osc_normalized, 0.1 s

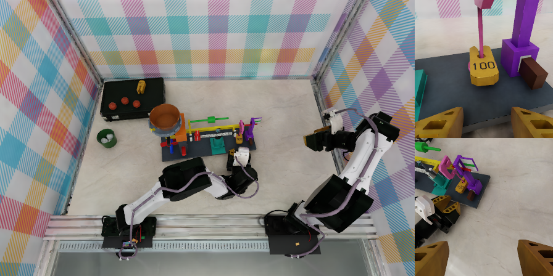R 256 -355 241, 54 54 -64, 51 -82 -26, 57. L 305 -129 25, 97 -11 -20, -12 -99 -1, 38. Camera -163 1 960, 50 1 -87, -1 -100 -1

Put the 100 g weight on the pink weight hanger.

[0.000, 0.000, 0.000, 0.000, 0.000, 0.000, -0.24, 0.002, -0.003, -0.001, 0.000, 0.000, 0.000, 0.18]
